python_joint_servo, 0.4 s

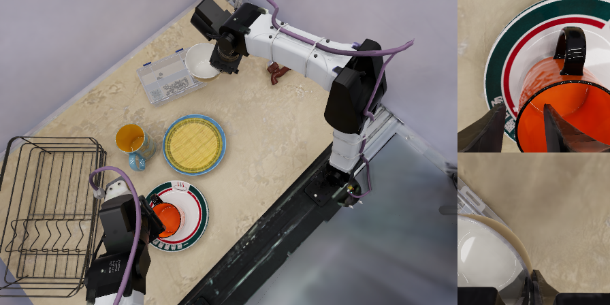R joints 8 113 99 -55 19 70, 451 -270 127, 37 -28 -89, -87 -44 -22, 5. L joints -31 81 57 -41 -10 -18, 269 168 105, 45 -7 -89, -17 -98 -1, 33. Camera 139 -1 767, 18 -16 -97, -69 -72 -1
right.servo_j([0.131, 1.975, 1.723, -0.963, 0.334, 1.223])
right.gripper.move(0.005)
left.servo_j([-0.534, 1.411, 0.996, -0.711, -0.172, -0.317])
left.gripper.move(0.033)

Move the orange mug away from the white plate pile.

right.servo_j([0.012, 2.127, 1.943, -1.078, 0.366, 1.314])
right.gripper.move(0.000)
left.servo_j([-0.521, 1.409, 0.962, -0.706, -0.160, -0.299])
